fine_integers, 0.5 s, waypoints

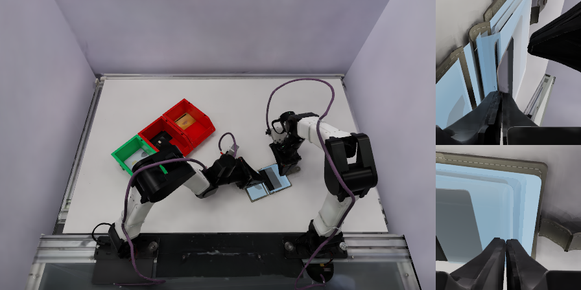R 262 -225 30, -7 18 -98, 35 -92 -20, 0. L 236 -150 25, 34 -85 -40, 15 -37 92, 3. Camera -166 12 948, 51 0 -86, 0 -100 0
26165,-22471,2979,-28981,-5387,590,0,23632,-15021,2465,19492,3813,2429,302

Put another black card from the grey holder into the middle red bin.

26126,-22379,1979,-28971,-5435,737,0,22215,-11974,3098,19536,3761,2391,38
